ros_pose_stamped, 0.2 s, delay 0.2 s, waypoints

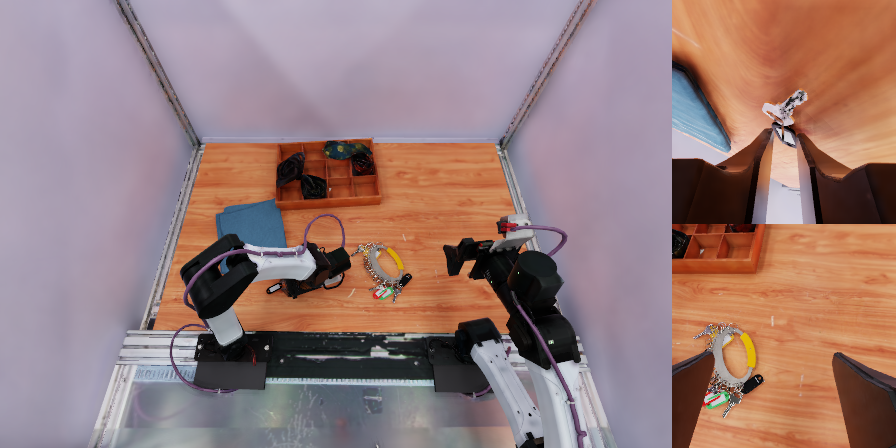R 179 -260 268, 94 21 -28, 19 -98 -12, 88. L 175 182 21, 28 34 -90, -87 -30 -39, 20. Camera -167 19 944, 51 2 -86, 1 -100 -1
right_pose: {position: {x: 0.1786, y: -0.2598, z: 0.2677}, orientation: {x: -0.800, y: -0.041, z: -0.590, w: 0.104}}
right_gripper: {position: 0.0884}
left_pose: {position: {x: 0.1751, y: 0.1822, z: 0.0206}, orientation: {x: -0.807, y: 0.545, z: -0.020, w: 0.226}}
left_gripper: {position: 0.0197}

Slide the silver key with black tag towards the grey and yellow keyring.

right_pose: {position: {x: 0.1786, y: -0.2598, z: 0.2678}, orientation: {x: -0.800, y: -0.041, z: -0.590, w: 0.104}}
left_pose: {position: {x: 0.1779, y: 0.1831, z: 0.0205}, orientation: {x: -0.809, y: 0.544, z: -0.022, w: 0.224}}
left_gripper: {position: 0.0000}
